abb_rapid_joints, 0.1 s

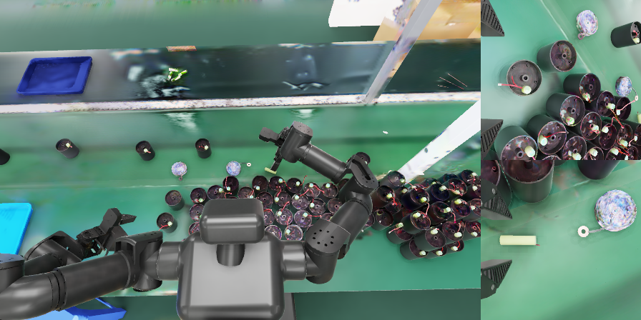R joints -64 -46 67 -104 -18 78 62, 473 -187 78, -2 20 -98, 92 -39 -10, 52. L joints -27 149 -91 -144 55 -21 -20, 167 353 174, 41 -40 -82, -69 -72 0, 97. Camera -101 -36 1227, 46 1 -89, -2 -100 -2
T_ROB_R: MoveAbsJ [-64.0,-45.5,67.4,-103.9,-18.1,78.1,62.2], vmax, fine, tool0;
T_ROB_R: g_MoveTo 51.7;
T_ROB_L: MoveAbsJ [-27.4,149.1,-91.1,-143.9,54.5,-21.3,-20.2], vmax, fine, tool0;
T_ROB_L: g_MoveTo 97.4;

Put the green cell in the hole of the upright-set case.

T_ROB_R: MoveAbsJ [-67.7,-41.3,72.2,-101.5,-16.1,81.9,63.5], vmax, fine, tool0;
T_ROB_R: g_MoveTo 49.7;
T_ROB_L: g_MoveTo 98.6;
